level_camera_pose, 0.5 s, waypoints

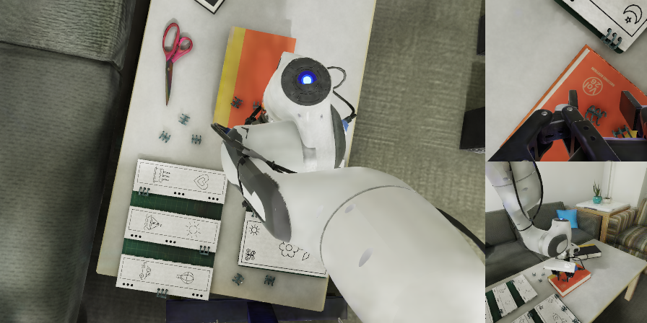R 109 863 133, 0 100 0, -89 0 -46, 47. Camera 965, 5 100 5, 100 -5 0
R527716283500600500411500454047

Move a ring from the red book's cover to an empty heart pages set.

R520716293500600499415500447047
